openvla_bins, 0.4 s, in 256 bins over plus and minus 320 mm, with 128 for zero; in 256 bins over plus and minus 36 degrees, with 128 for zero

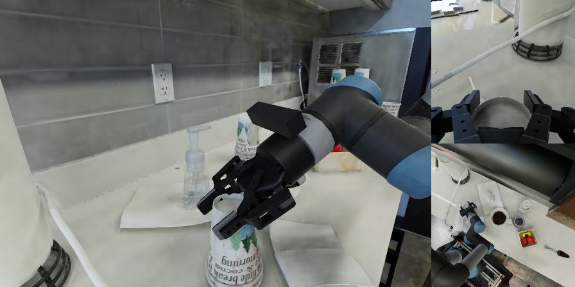R 0 100 336, -78 61 -17, -41 -28 87, 53. Camera 317, -3 -95 -32

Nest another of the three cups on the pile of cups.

127 104 120 128 128 128 157
